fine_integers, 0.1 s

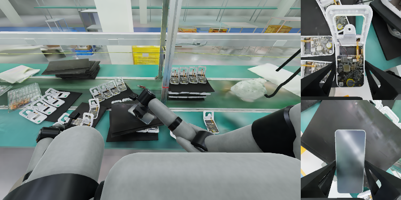R 482 118 151, 18 32 -93, 80 -59 -5, 72. L 401 500 74, 49 -18 -85, -28 -96 4, 74. Base. Camera 65 57 702, 70 0 -72, 0 -100 0
48232,11796,15058,-25896,-12950,-4624,7223,40128,49968,7363,28893,-3956,7966,7365,0,0,0

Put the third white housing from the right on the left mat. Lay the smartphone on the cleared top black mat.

48218,14660,15542,-25916,-12512,-4743,6019,39714,49919,5492,28839,-3860,7814,6169,0,0,0
